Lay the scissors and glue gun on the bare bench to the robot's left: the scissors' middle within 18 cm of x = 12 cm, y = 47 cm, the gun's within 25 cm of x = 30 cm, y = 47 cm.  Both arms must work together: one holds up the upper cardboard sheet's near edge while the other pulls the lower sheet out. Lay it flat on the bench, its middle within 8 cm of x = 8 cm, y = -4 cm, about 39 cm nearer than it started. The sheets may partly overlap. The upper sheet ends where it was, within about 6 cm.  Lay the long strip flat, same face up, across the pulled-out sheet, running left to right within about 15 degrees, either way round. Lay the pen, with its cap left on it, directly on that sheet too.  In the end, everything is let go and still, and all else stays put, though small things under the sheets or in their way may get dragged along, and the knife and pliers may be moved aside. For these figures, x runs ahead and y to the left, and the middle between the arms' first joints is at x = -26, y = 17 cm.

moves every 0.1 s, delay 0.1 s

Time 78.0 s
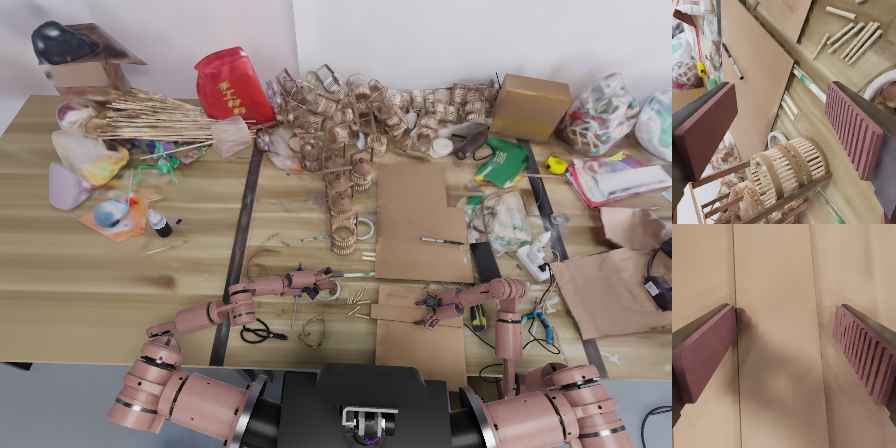C557 R562814369450586510517498599061e615774306 L498784386576555534451584476054e378760332

hold
hold
R500491500
R500483500
R503477509501501500481
R506473517501501499481
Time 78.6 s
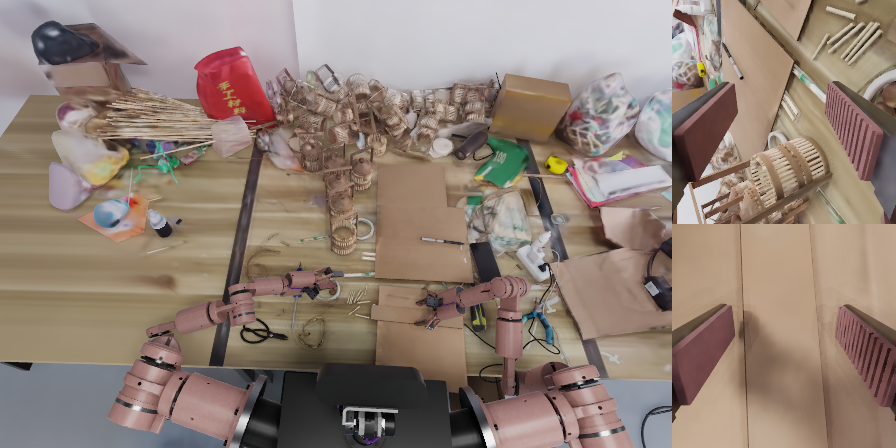C557 R562809369450586510516498599055e616772311 L498784386576555534451584476054e378760332

R513481535502502498487
R519490550503504498500
R522492554503505497500
R523493557502505496500
R523493559502504497500
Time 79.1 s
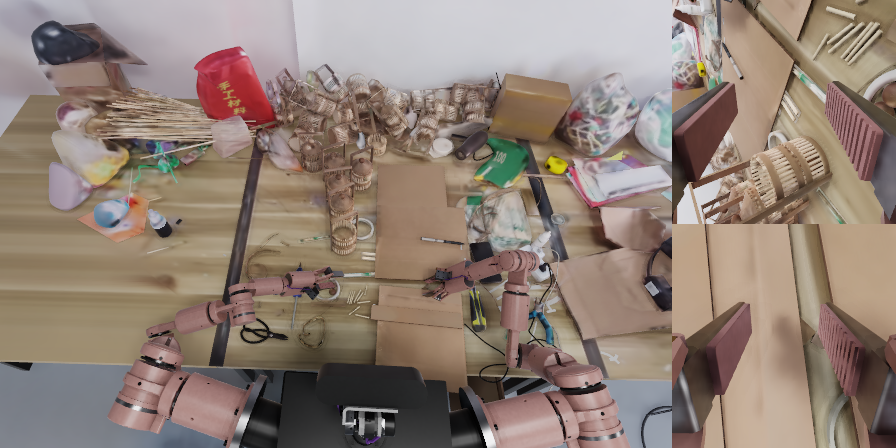C557 R573802394456588516523494597042e619763327 L498784386576555534451584476054e378760332

R523493558503504497500
R523493558503505497500
R523493558502505497500
R522493555502504497500
R520492552503504497500
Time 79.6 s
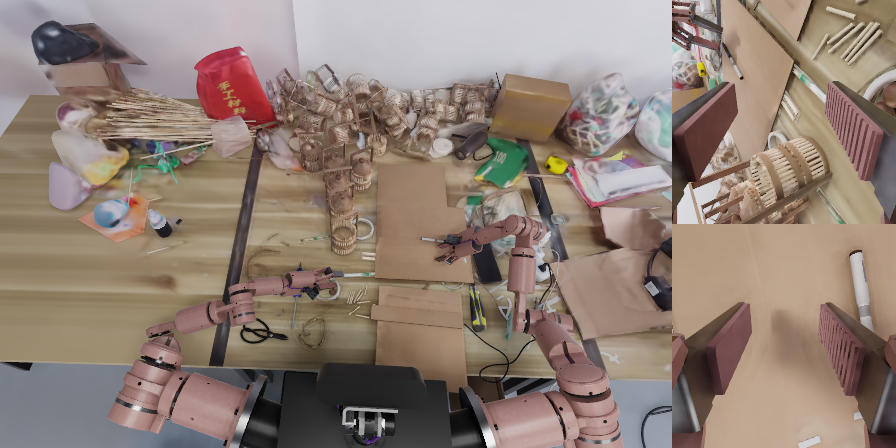C557 R587800425463590523530488595042e621747344 L498784386576555534451584476054e378760332

R514494537502503498500
R508496521500502499500
R503498510
R500500502
hold
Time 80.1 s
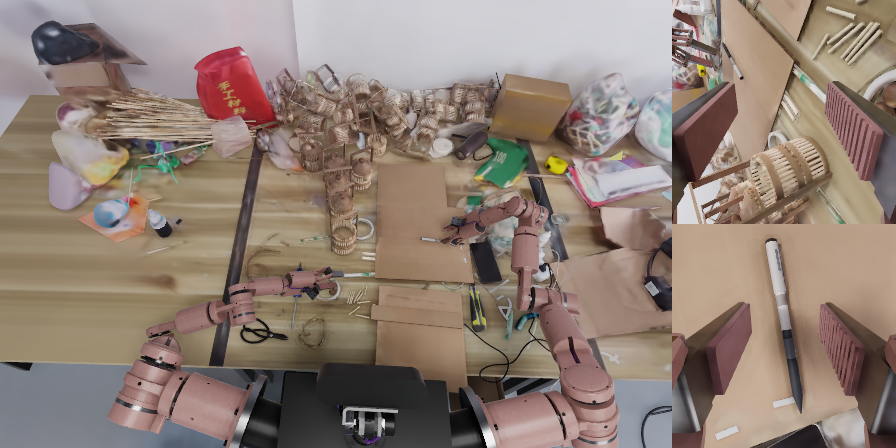C557 R592798436466590526533485593042e621736351 L498784386576555534451584476054e378760332

hold
R499509503500500500481
R498519506500501500481
R497520504500501500489
R497517503
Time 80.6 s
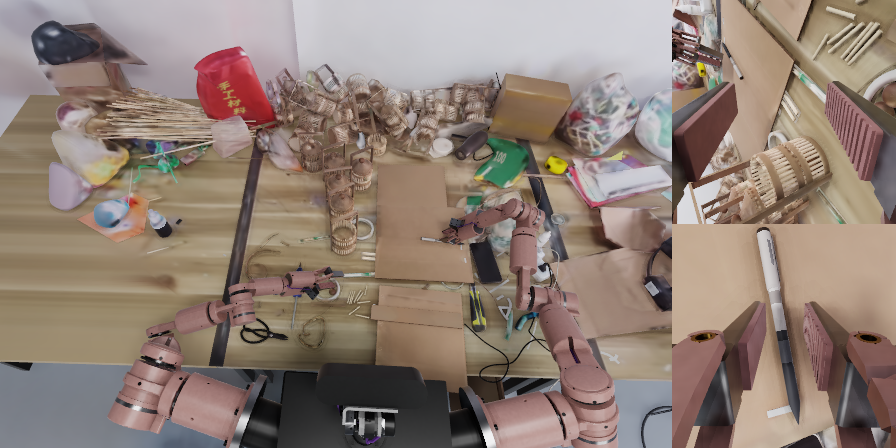C557 R591804438466590527534485593023e620735351 L498784386576555534451584476054e378760332

R498514501
R499511499
R499506500500500500477
R499502500500500500477
R500501500500500500489
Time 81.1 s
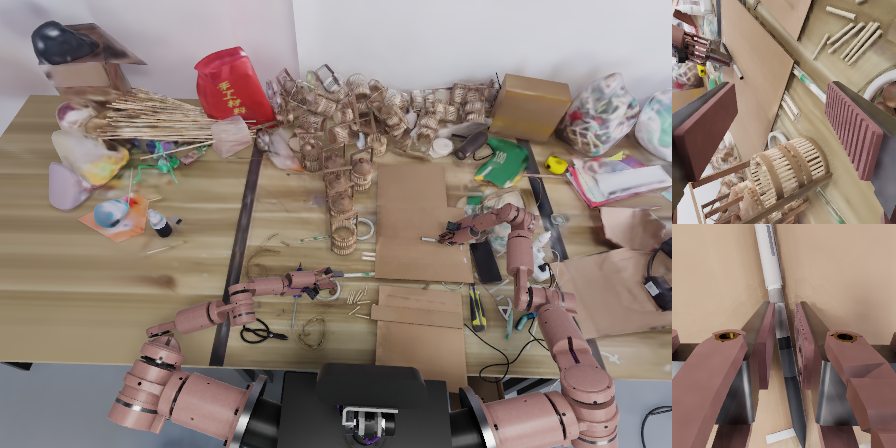C557 R591809439466590527533485593007e619735351 L498784386576555534451584476054e378760332

R500500500500500500495
R500500500500500500495
R500500501500500500495
R500492498
R500484495
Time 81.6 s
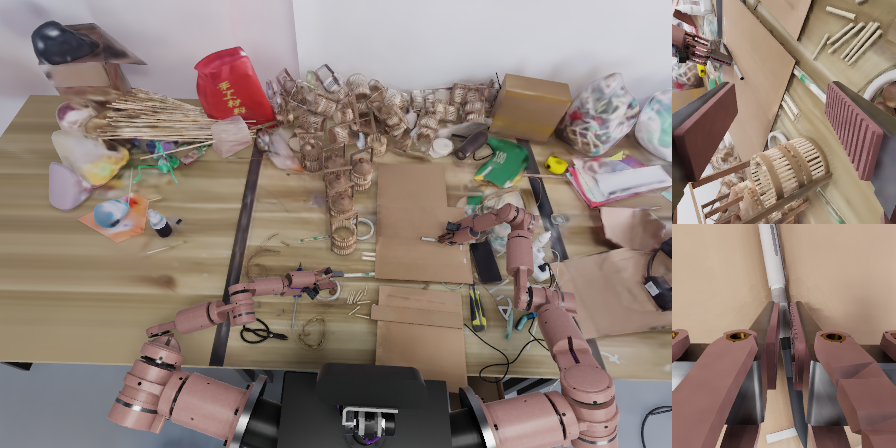C557 R590808438466590526533485593007e620737351 L498784386576555534451584476054e378760332

R497482487499500500495
R493481478498499500495
R487491464496498501495
R482500452494498502495
R479504446493497501495
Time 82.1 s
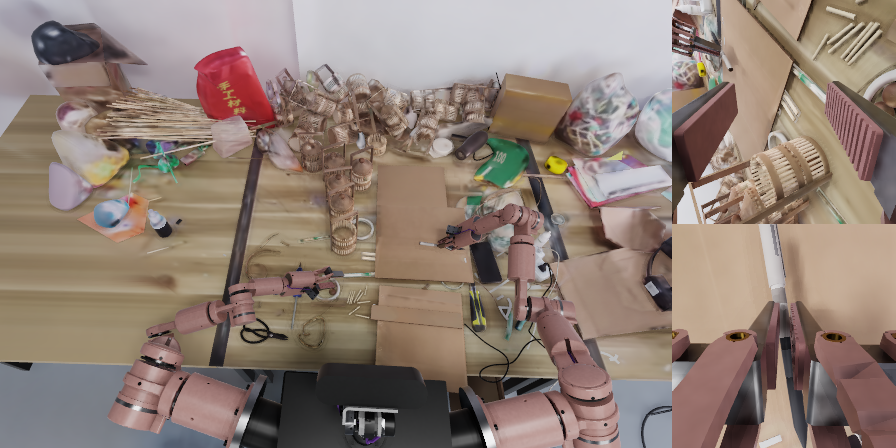C557 R585800422464591520532492594007e620745345 L498784386576555534451584476054e378760332

R478504444492497501495
R478503444492497502494
R478502444493497502494
R480507449494498501494
R482512455495498501494
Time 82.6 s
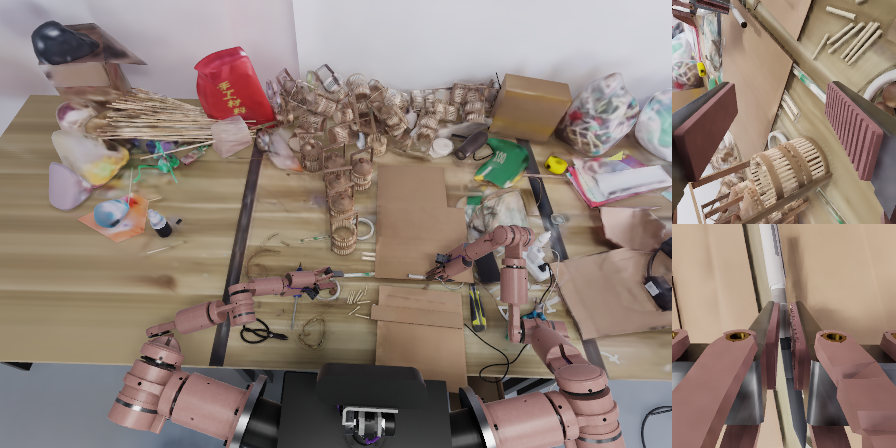C557 R572802392460592505527506596007e619757335 L498784386576555534451584476054e378760332

R487516467497499501494
R491518478
R496515489
R499511497
R500505499500500500518
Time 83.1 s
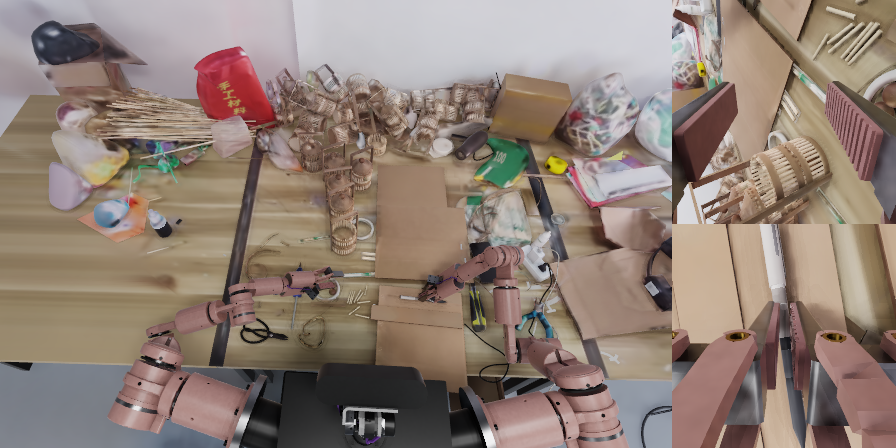C557 R567809382459591503526509596007e617764326 L498784386576555534451584476054e378760332

R500502500500500500518
R500501501500500500515
hold
hold
hold
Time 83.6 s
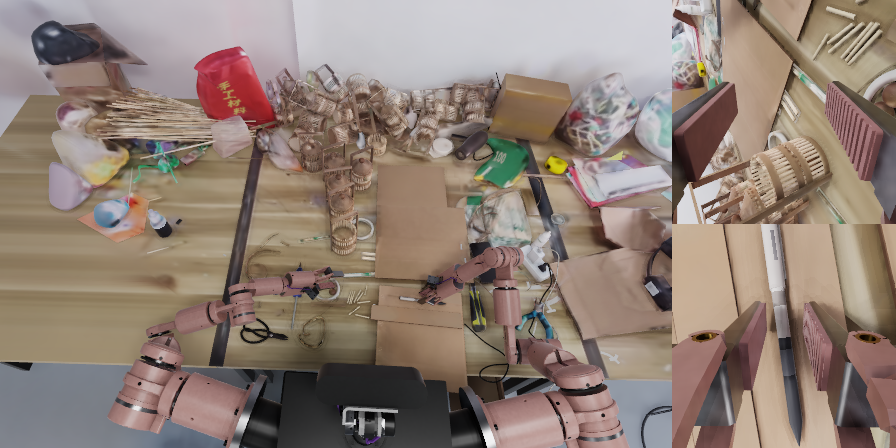C557 R567810381459591503526509596023e618764326 L498784386576555534451584476054e378760332

R500493500
R500486500
R506476501500500500537
R513467501500500500537
R527467502501500500524
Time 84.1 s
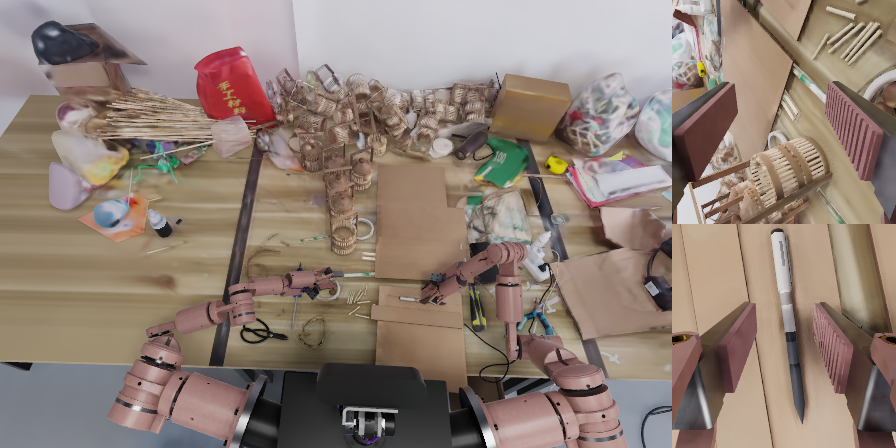C557 R569801380459591502525510596054e620761329 L498784386576555534451584476054e378760332

R539468502501500500507
R541470502
R539472502
R527481502
R516488502
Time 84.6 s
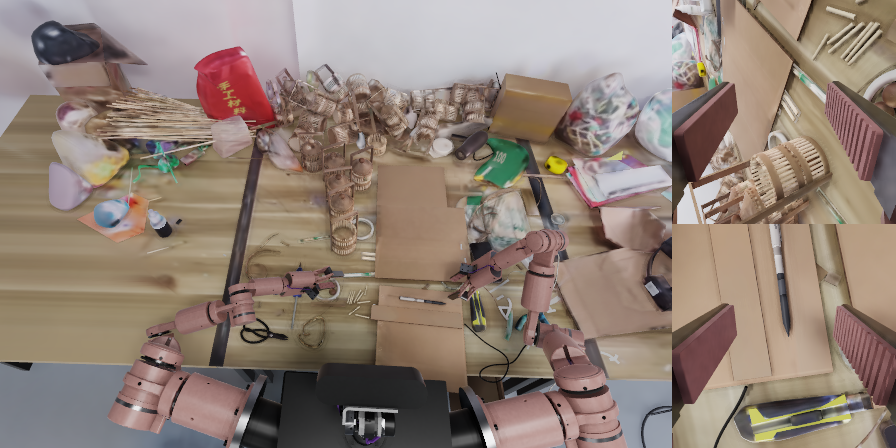C557 R589786380459591503526509596059e630756335 L498784386576555534451584476054e378760332

R507494501e514494502
R502499501e511496500
hold
hold
hold
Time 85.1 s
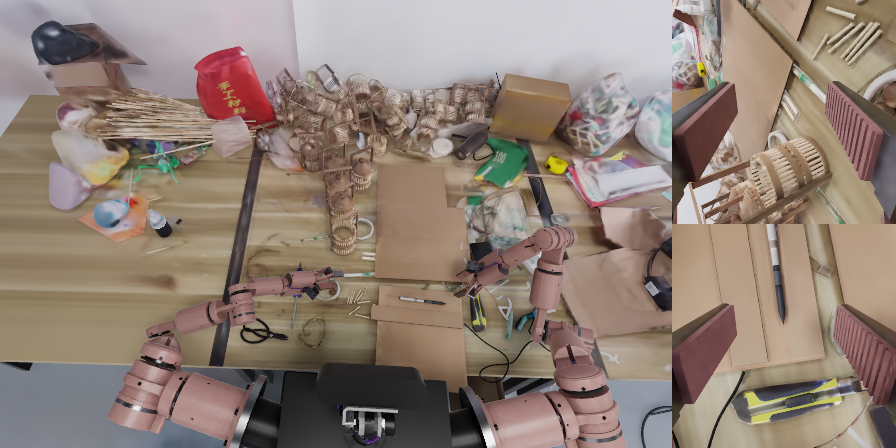C557 R590784380459591503525509596059e634754336 L498784386576555534451584476054e378760332

hold
hold
hold
hold
hold
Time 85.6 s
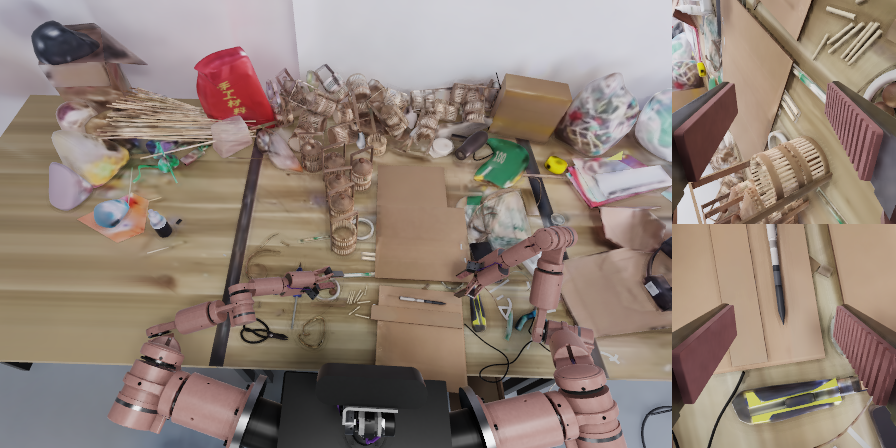C557 R590784380459591503525509596059e634754336 L498784386576555534451584476054e378760332

hold
hold
hold
hold
hold
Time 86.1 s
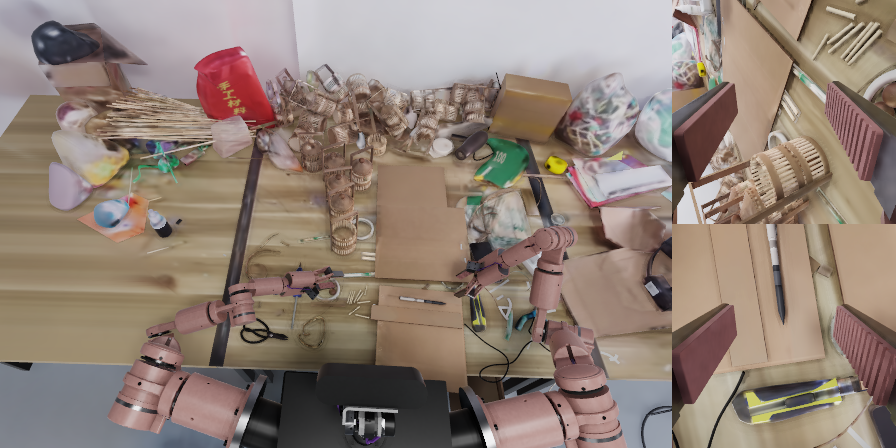C557 R590784380459591503525509596059e634754336 L498784386576555534451584476054e378760332

done
